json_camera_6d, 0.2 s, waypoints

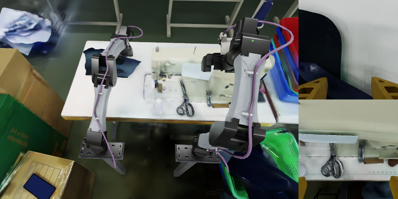R 279 -130 690, 1 4 100, 100 3 -2, 93. L -160 -291 1107, -9 3 100, 98 -15 10, 45. Camera 838, 0 -50 -86
{"right": {"position": [0.279, -0.130, 0.690], "rotation": [0.029, -0.999, 0.040, 0.999, 0.029, -0.016], "gripper": 0.093}, "left": {"position": [-0.160, -0.291, 1.107], "rotation": [-0.155, -0.988, 0.017, 0.984, -0.152, 0.096], "gripper": 0.045}}

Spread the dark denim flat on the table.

{"right": {"position": [0.279, -0.130, 0.690], "rotation": [0.029, -0.999, 0.040, 0.999, 0.029, -0.016], "gripper": 0.093}, "left": {"position": [-0.164, -0.290, 1.107], "rotation": [-0.158, -0.987, 0.021, 0.984, -0.155, 0.093], "gripper": 0.045}}
